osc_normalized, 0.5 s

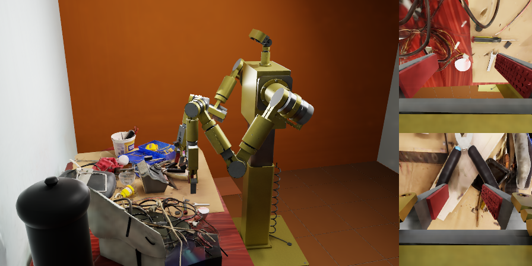R 448 -1 66, 22 13 -97, 31 -95 -6, 53. L 413 434 145, 1 0 -100, 2 -100 0, 83. Camera 526 1773 884, -10 -93 -34, -99 11 0

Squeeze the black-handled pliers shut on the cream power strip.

[0.318, 0.085, 0.106, 0.000, 0.000, 0.000, -0.32, 0.000, 0.000, 0.000, 0.000, 0.000, 0.000, -1.00]
